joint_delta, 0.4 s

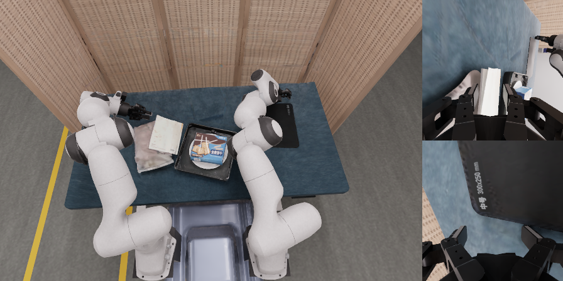R joints 25 71 -46 -73 9 141 142, 775 -425 32, 15 -58 -80, 14 81 -57, 77. L joints 20 52 7 -80 -56 93 4, 640 344 83, 2 -85 -52, 2 -52 85, 36. Camera -126 -23 1209, 47 1 -88, -1 -100 -2

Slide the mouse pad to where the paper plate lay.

R532447512403495493460499 L506516497520493486499501
